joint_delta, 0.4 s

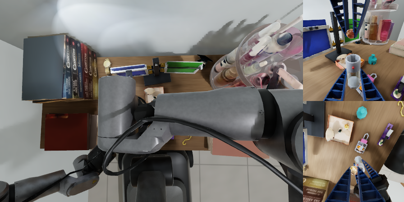R joints -96 -28 87 -93 92 -75 -109, 313 36 171, 0 0 -100, -96 -30 0, 13. L joints -28 51 -97 -94 -105 56 -56, 285 58 91, 69 -71 -11, -72 -70 1, 26. Camera 319 -39 700, 7 4 -100, -5 -100 -5

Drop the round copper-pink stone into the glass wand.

R472544556493494556549493 L500500500500500500500474
